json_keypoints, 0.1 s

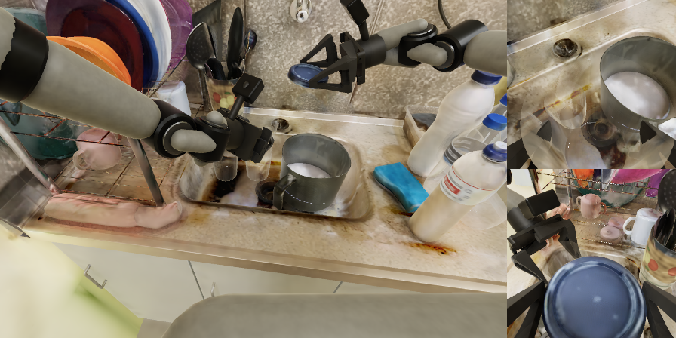R 557 -61 239, -5 94 -33, 100 6 3, 82. L 496 47 124, 65 -52 -55, -63 -78 -1, 75. Base. Camera 65 60 462, 70 -2 -72, -1 -100 1
{"right": {"points": [563.0, -174.4, 278.1, 506.0, -64.4, 237.5, 607.5, -57.8, 240.3]}, "left": {"points": [417.8, 109.5, 189.7, 466.4, 10.2, 123.3, 525.9, 83.6, 124.3]}, "base": [0.0, 0.0, 0.000]}

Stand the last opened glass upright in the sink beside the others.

{"right": {"points": [562.9, -174.6, 278.1, 512.9, -64.1, 237.6, 600.8, -58.5, 240.2]}, "left": {"points": [411.4, 112.1, 189.5, 469.0, 22.7, 122.5, 514.0, 82.3, 123.3]}}
